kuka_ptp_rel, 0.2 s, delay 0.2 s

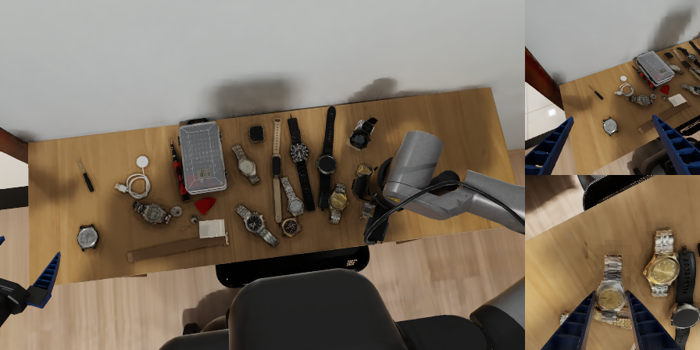R joints -48 -78 58 -122 108 -77 -9, 295 -262 40, 0 0 -100, 38 92 0, 38. L joints 35 41 69 -130 -73 -80 -58, 243 407 261, 74 -31 -59, -38 -92 1, 101. Camera 151 8 1031, 22 -3 -97, -13 -99 0

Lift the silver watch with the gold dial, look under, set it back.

R: PTP_REL {A1 3.30, A2 -2.56, A3 1.04, A4 -1.68, A5 2.20, A6 3.48, A7 -0.64}
R: GRIP(27.3)
